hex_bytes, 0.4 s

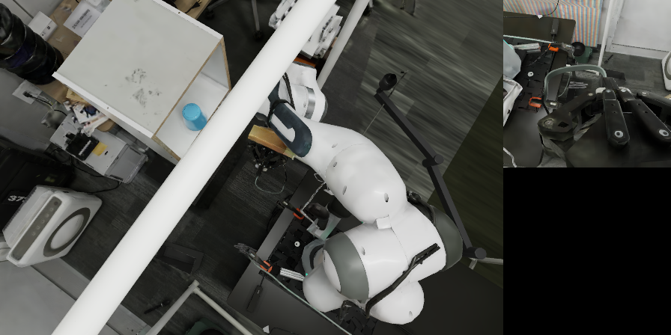R 25 977 151, -30 65 -70, -92 1 40, 3. Camera 1224, 0 99 17, 100 0 0

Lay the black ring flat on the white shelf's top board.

AAE9F64F4509857A07FFF
